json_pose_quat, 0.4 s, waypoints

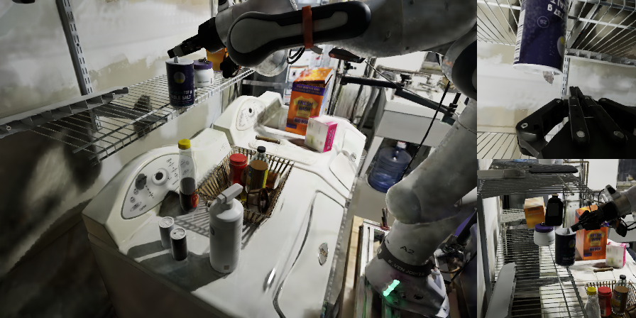R 732 37 482, 91 7 -40, -12 99 -11, 0. Camera 246 650 627, 34 -77 -54, -90 -43 5
{"arm": {"position": [0.732, 0.037, 0.482], "rotation": [0.545, -0.082, 0.834, -0.014], "gripper": 0.000}}

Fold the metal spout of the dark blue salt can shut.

{"arm": {"position": [0.741, 0.031, 0.485], "rotation": [0.497, -0.015, 0.868, 0.003]}}
